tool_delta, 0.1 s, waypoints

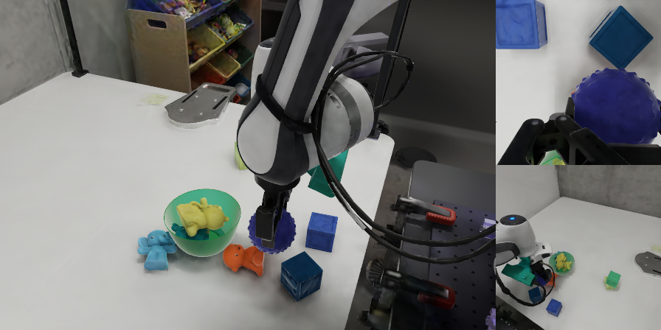R 48 527 525, 0 100 0, -33 0 -94, 75. Camera 640, 0 59 81, 100 0 0

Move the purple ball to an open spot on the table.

R501501497500500500460
